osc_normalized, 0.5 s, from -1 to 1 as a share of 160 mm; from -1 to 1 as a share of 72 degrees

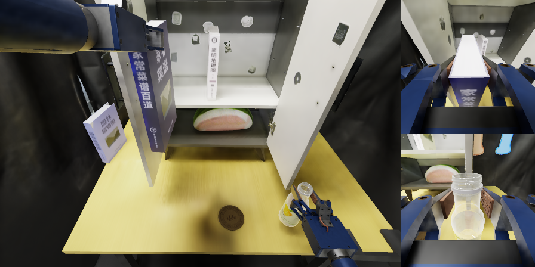R 358 -307 225, 99 -2 -14, -2 -100 1, 39. L 403 106 636, 95 -9 -30, -9 -100 1, 33. Base. Camera 21 1 730, 77 0 -64, 0 -100 0

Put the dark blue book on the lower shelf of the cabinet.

[0.000, 0.000, 0.000, 0.000, 0.000, 0.000, 0.12, 0.791, -0.260, -0.033, 0.001, -0.001, 0.139, 1.00, 0.000, 0.000, 0.000]
